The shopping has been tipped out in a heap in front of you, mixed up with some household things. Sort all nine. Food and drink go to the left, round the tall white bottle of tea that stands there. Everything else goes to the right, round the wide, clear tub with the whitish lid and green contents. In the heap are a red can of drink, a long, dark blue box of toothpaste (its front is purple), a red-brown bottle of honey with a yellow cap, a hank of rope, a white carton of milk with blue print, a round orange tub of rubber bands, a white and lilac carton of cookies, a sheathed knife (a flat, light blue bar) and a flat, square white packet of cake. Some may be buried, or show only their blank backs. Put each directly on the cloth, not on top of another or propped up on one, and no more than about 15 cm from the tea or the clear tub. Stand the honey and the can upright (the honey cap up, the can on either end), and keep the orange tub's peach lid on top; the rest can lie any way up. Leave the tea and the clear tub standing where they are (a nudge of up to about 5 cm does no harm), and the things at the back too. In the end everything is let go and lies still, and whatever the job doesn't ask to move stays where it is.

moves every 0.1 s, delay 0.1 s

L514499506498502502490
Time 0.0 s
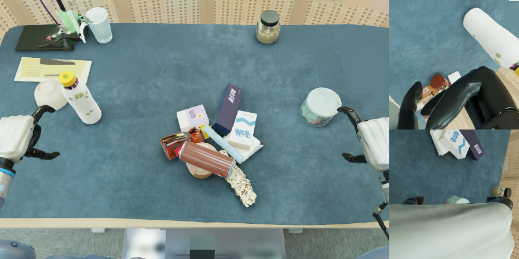C565 R583670328455575549480438576100e619611251 L408678333554574541490457590096e380604258

L528497511496504504490
L527495511497504502500
L526496510496504502500
L530497512494504504500
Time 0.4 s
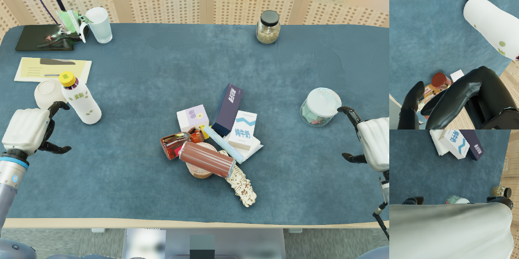C565 R583670328455575549480438576100e619611251 L417677336551579534497462592088e381601263

L534494514494505504500
L533494513494506504500
L534495513493507504500
L534495513493507505500
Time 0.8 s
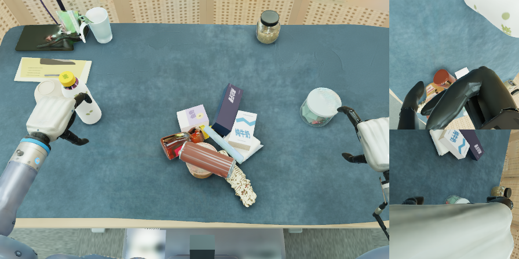C565 R583670328455575549480438576100e619611251 L429676341547585524506469595088e383597270

L535495512493507506500
L536495511492507505500
L535495510493507505500
L534497507493507506500
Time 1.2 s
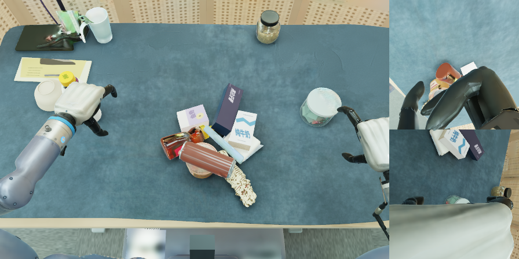C565 R583670328455575549480438576100e619611251 L445674345539592509519482596088e390589284

L537498504492508506500
L535498503493507505500
L534498501493507505500
L536500498492507506500
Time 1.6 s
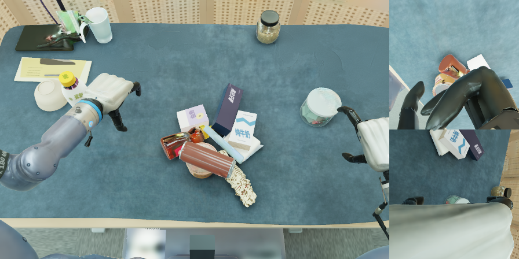C565 R583670328455575549480438576100e619611251 L458675346530595495530495595088e401582294

L534500497493507506500
L534501495493507506500
L535503492492507506500
L534503491493507505500
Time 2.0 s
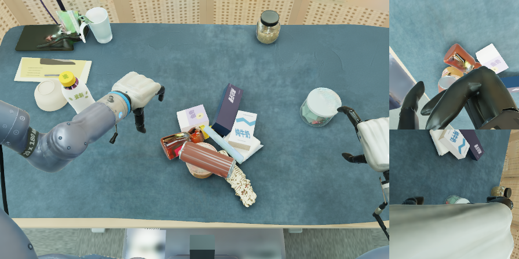C565 R583670328455575549480438576100e619611251 L472675343520597483539509592088e415576302

L533504490493507506500
L534505489493507506500
L535504488493507505500
L534505488493506505500
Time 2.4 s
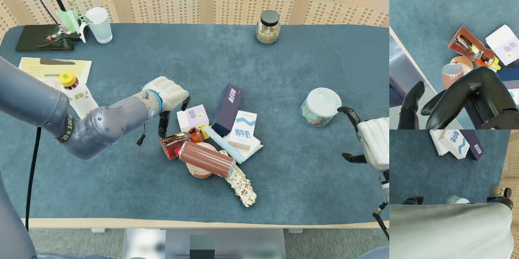C565 R583670328455575549480438576100e619611251 L483677339510596473545520587088e429571306

L533506489494506505500
L530506489495505504500
L520504492496503503500
L514507494497503502500
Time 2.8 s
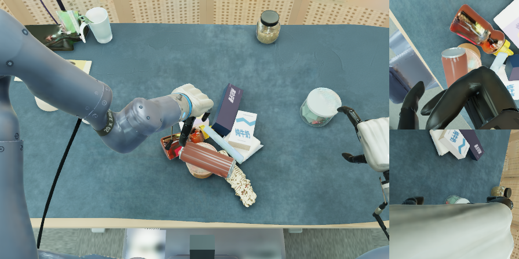C565 R583670328455575549480438576100e619611251 L495679334501594465550530581088e444569306

L511509494497502502500
L510510493497502502500
L508508495
L506506496499501501500
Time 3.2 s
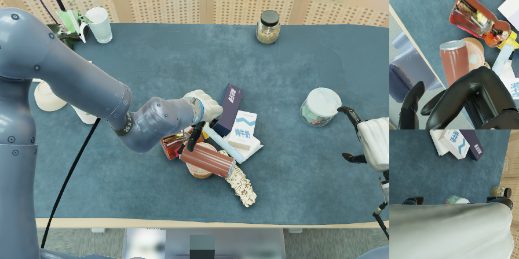C565 R583670328455575549480438576100e619611251 L499682332497592462551534579088e450570306

L505505497499502502500
L506504497
L505505496499501501500
L505505497
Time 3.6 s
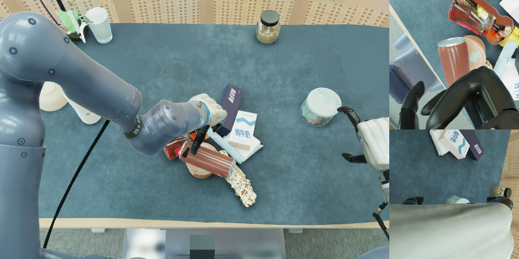C565 R583670328455575549480438576100e619611251 L502685330494592461552536577088e454571306

L504503498499501501500
L502501499
hold
hold
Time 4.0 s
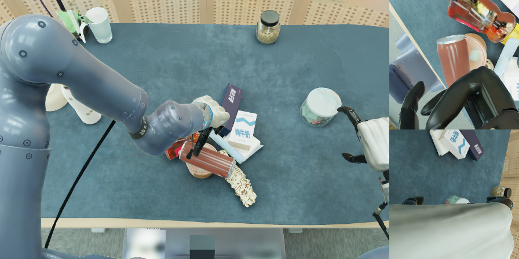C565 R583670328455575549480438576100e619611251 L503685330493592460552537577088e455573307

hold
L500515495
L500529491499500499500
L499522491
L499517494
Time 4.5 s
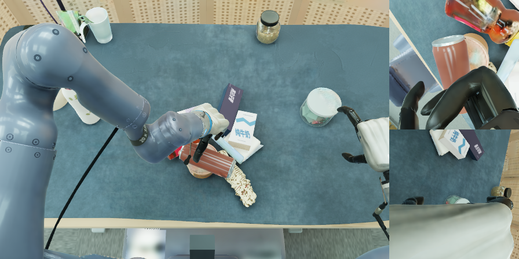C565 R583670328455575549480438576100e619611251 L502693327494591459553538576088e456579309

L500521494
L499520493
L500513495
L500506499501499500460
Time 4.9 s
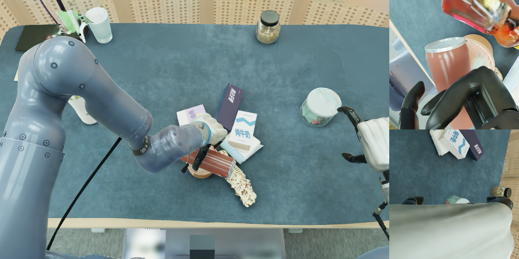C565 R583670328455575549480438576100e619611251 L502700326494591459553537576088e456585310

L500502500500500500460
L500500499500500500460
L500500499500500500460
L500501499500500500460
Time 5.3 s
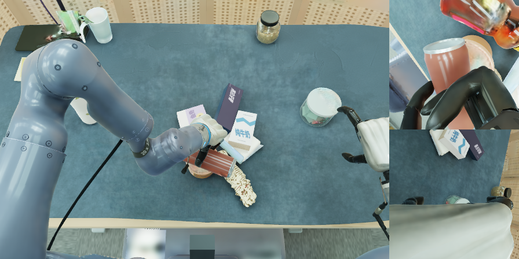C565 R583670328455575549480438576100e619611251 L502700326494591460553537577059e456586311

L500501499499500500460
L500491499
L500481499
L501469502
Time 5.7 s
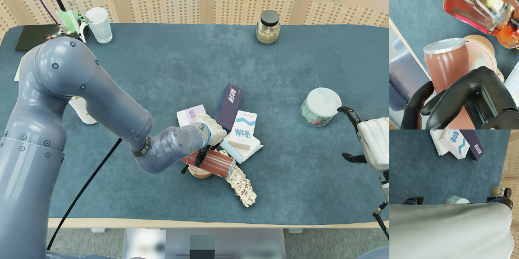C565 R583670328455575549480438576100e619611251 L502697324493591458552539576059e456582310

L502462504
L503475503
L503491502
hold
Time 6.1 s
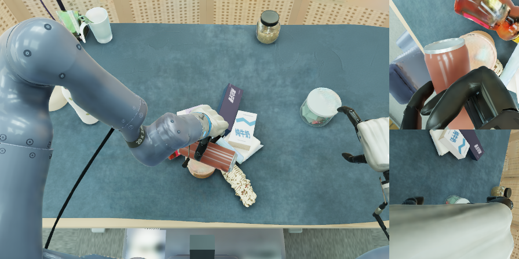C565 R583670328455575549480438576100e619611251 L502688325494591459552538576059e455573307

L501498501
L501498502
L501498502
L501499502
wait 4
L495494513
L489488525
L487486529
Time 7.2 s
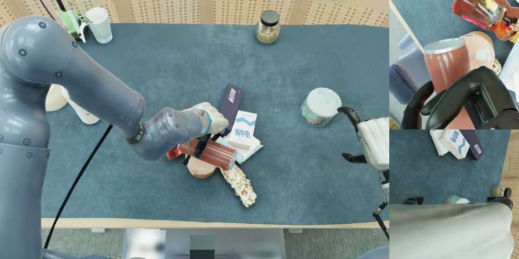C565 R583670328455575549480438576100e619611251 L500685330493591459553538576059e453571307

L487487527
L488487527
L487485532
L493489520
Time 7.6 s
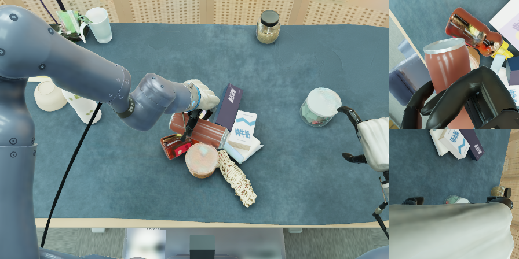C565 R583670328455575549480438576100e619611251 L496681341493591459553538576059e451567305

L490490518502500501490
L484490521503502503490
L478487528504501503490
L487492518503500502490
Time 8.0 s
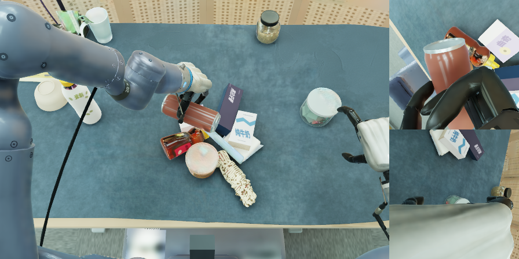C565 R583670328455575549480438576100e619611251 L490677350490592463553537576059e452563303

L484494514505502504490
L476494515507505508490
L472494516508503509490
L472496512509504510490
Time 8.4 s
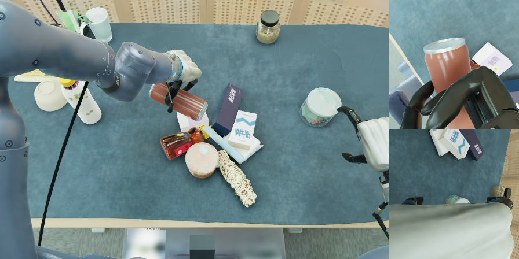C565 R583670328455575549480438576100e619611251 L482674357481594472553534577059e449562302

L468498510510506511490
L476498507507504508490
R487505496501498496500 L478499505506503507490
R473510492502495493500 L477500504508505509490
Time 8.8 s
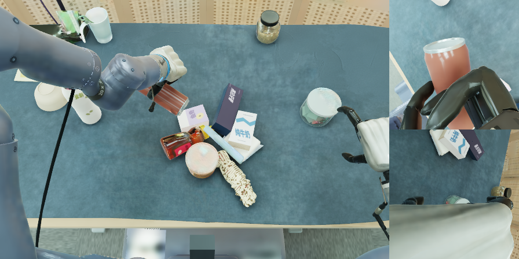C565 R583670328457575550479438575100e619611251 L472672361468593485554531578059e443563303

R469511491502494495500 L474501503508504509490
R470511491503494494500 L477500503508504508490
R468512490503493491500 L477500503508504509490
R466513490503493491500 L477500503508504510490
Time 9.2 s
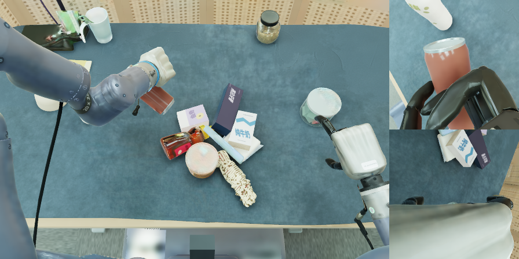C565 R569675325463579550463439570100e617618252 L462672364455589501556528578059e439566305

R466513490503492491500 L475501503508505510490
R465513490503491490500 L473502503509505511490
R472510492503493491500 L476502502508504509490
R472510491503493491500 L477503500508505509490
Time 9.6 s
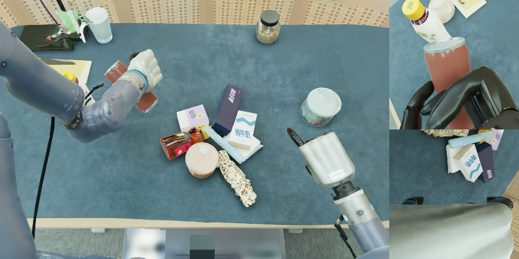C565 R558680322470581550449442563100e615623254 L453672365445582514558526577059e437570307

R468512490503491489500 L473503500509505511490
R473509492502493492500 L477503498507503509490
R474509492503493491500 L479505495508504509490
R469511490504491488500 L475506493510506511490
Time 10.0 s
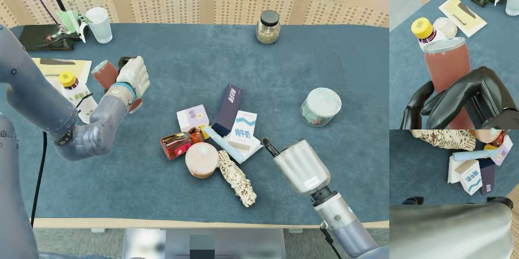C565 R547684320478583551434449555100e613627256 L444673366436572527560524577059e435578310

R474509491502493492500 L478507492506504509490
R475509492502493492500 L482508489507504509490
R470511491504491488500 L481509485510506511490
R475509492502493492500 L483511484506503508490
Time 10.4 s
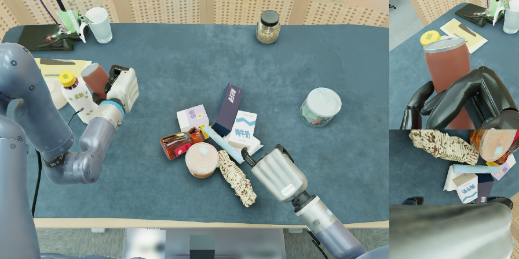C565 R537688317486583553421458544100e610630258 L436675363430558541563522575059e434591312

R476509492502494493500 L487511483507504508490
R471511491504492489500 L488511480511506511490
R474509492502493492500 L489514480507504508490
R475509493502494492500 L492513480507504507490
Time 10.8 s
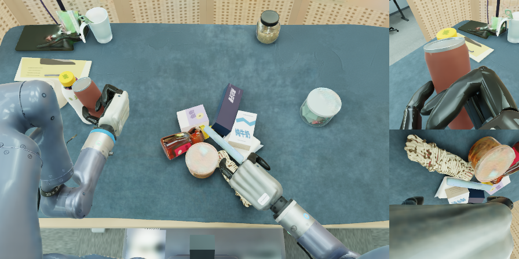C565 R526692314492583556411469534100e607634261 L430680355427544552565522573059e433610310

R470511492503493489500 L490513478510505510490
R471509491502493492500 L492517477507504509490
R472510492502493492500 L494519480507504508490
R471512492503493491500 L493521482508504508490e488540470
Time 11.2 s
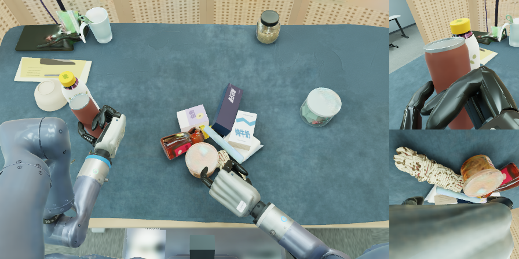C565 R514697311500580560404484523100e602639263 L426687347426526562567520571059e431629302

R470511491501494492500 L494523481507504508490e485536468
R481507495501497495500 L495515487504502505490
R485507500500497497500 L498514494502501503490
R488509504501497496500 L500515498502501502490
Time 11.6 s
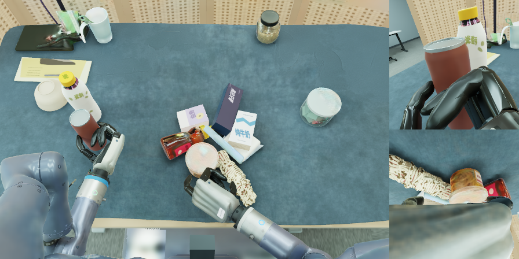C565 R506700309503579561402491516100e598643264 L424694342427516566568521570059e427640294

R488508504501497496500 L500516497e491512483
R490507503501498497500 L499512498501501501490e488509485
R492506503501498498500 L497509499
R494505502 L498507499501500502490
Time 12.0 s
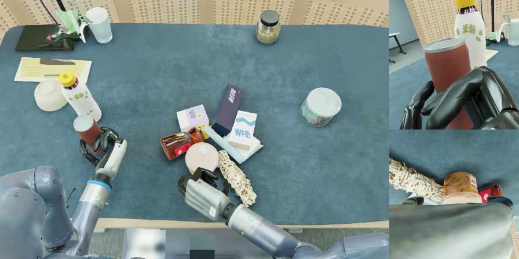C565 R502703311505578563401496513100e595644266 L424700341428514567569521570059e424644288

R494504502501499498500 L501507499
R494504502500499498500 L500506499
R494504502500499498500 L499506499501500501490e493506488
R496503502 L499506498e492505488
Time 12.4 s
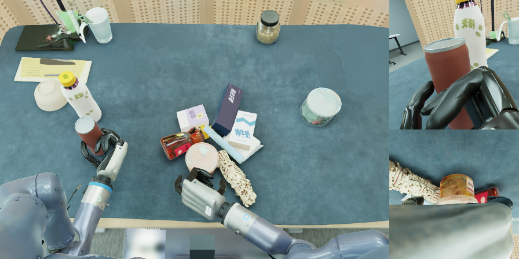C565 R500705312506577563401499511100e593645267 L424703341428513568569521569059e424646285

R497502500 L498503499501500500534
L499500500501500500534
L500500499500500500523
L500502498499500500506
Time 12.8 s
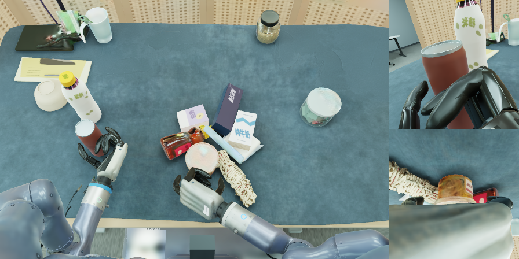C565 R499706312507577564401500511100e592646267 L424703341428512568569520570081e422647283

L500502498
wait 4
R501506511
R501513523500499500500
R502512525
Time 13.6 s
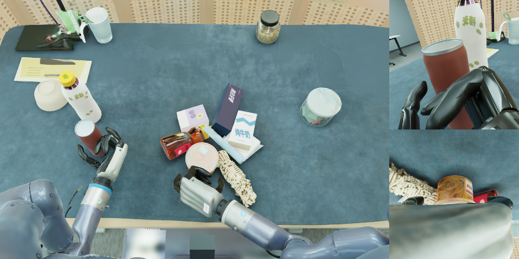C565 R499708315506578563401499511100e591646269 L424703341428512568569520569082e422647283

R501509521
R500506514
R500504509
R499503506
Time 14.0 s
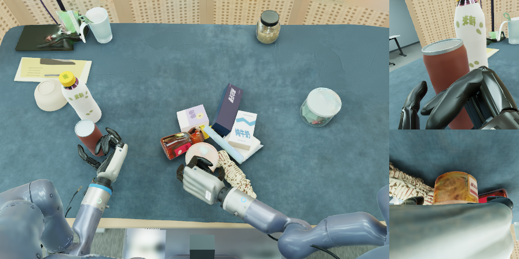C565 R500712323506577563400500510100e588645274 L424704341428512568569521569082e422647283

R500503507
R500501506
R500500503
R499500501500500500460
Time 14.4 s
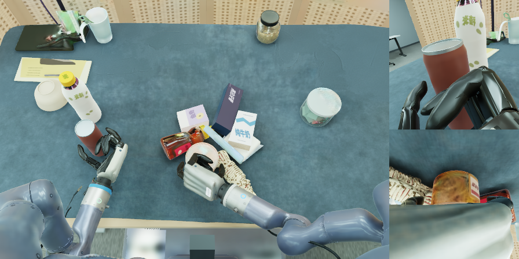C565 R500713325506577564400500510100e587645275 L424704341428512568569521569082e422647283

R499500500500500500460
R500499500500500500460
R500499500500500500460
R500499500500500501460
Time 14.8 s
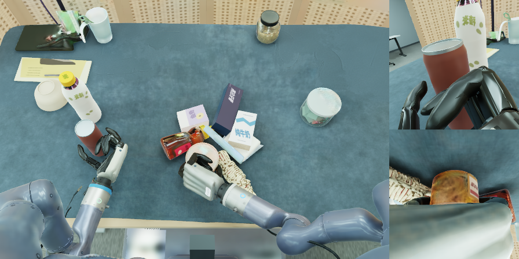C565 R500713325506577563400500510073e587644275 L424704341428512568569521569082e422647283

R500499501500500500460
R500490500
R500481500
R501470501
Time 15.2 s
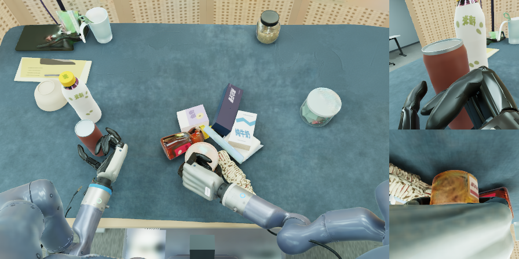C565 R500709325506577564400501509073e590643275 L424704341428512568569521569082e422647283

R502463501
R501460501
R501462501
R501479500
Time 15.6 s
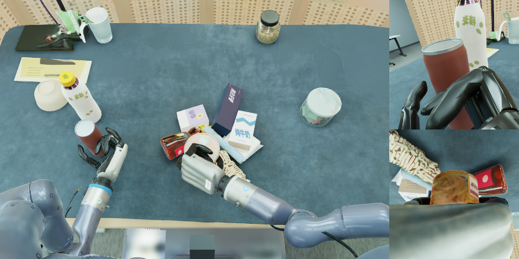C565 R500695325507576564400501509073e595638276 L424704341428512568569521569082e422647283

R500494500
hold
hold
hold
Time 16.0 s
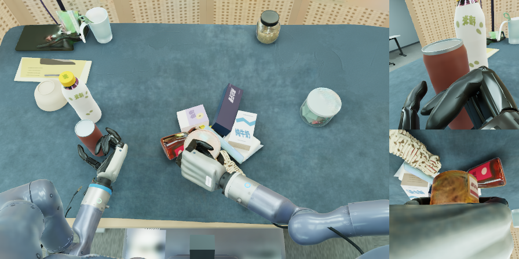C565 R500692325507577563400500510073e597635276 L424704341428512568569521569082e422647283

R513495506
R526491513501501501490
R526491516502502500490
R526492514
R529491515501502499490
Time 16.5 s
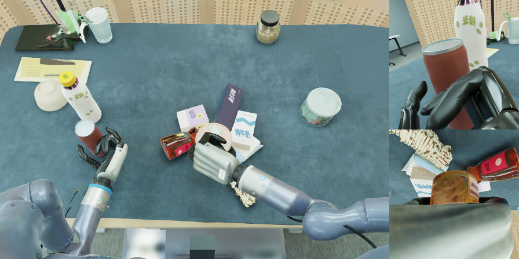C565 R509689329506578563401499511073e602629275 L424704341428512568569521569082e422647283

R532490518502503498490
R531492517
R533493518501502500490
R534495518502502499490
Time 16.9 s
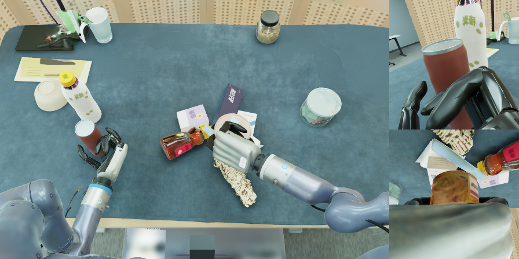C565 R521686335508578562401499514073e607620275 L424704341428512568569521569082e422647283

R533498517502502499490
R533501517502502499490
R532502517502502499490
R531505517502502499490
